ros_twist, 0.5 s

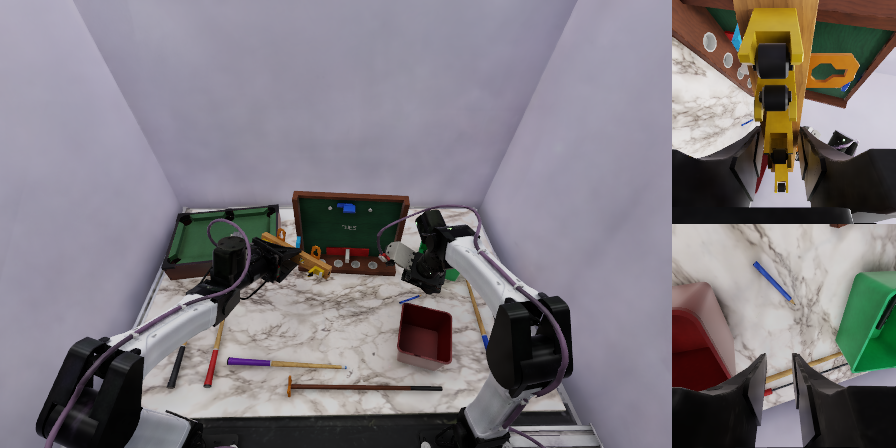R 352 -270 114, 21 10 -97, 92 -34 17, 28. L 394 92 195, 77 -53 -35, 29 -20 94, 32. Camera -96 -5 840, 68 -2 -73, -2 -100 1

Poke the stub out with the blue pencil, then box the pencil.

right_twist: {linear: {x: 0.024, y: 0.047, z: -0.066}, angular: {x: -0.13, y: 0.25, z: 0.50}}
right_gripper: {position: 0.028}
left_twist: {linear: {x: 0.000, y: 0.000, z: 0.000}, angular: {x: 0.00, y: 0.00, z: 0.00}}
left_gripper: {position: 0.000}
